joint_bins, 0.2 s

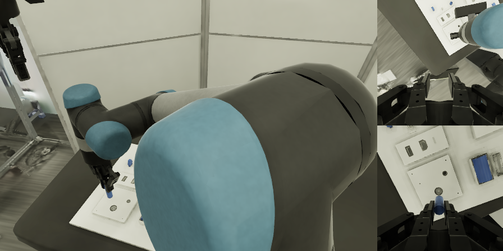R joints -132 -65 92 -117 -90 78, 319 304 128, -1 -1 -100, -50 -87 1, 15. L joints -171 -106 86 -70 -90 50, 326 440 465, -1 1 -100, -65 -76 0, 30. Camera -123 -12 700, 79 14 -60, 18 -98 0

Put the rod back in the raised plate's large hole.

128 129 128 127 128 128 0 128 128 128 128 128 128 90
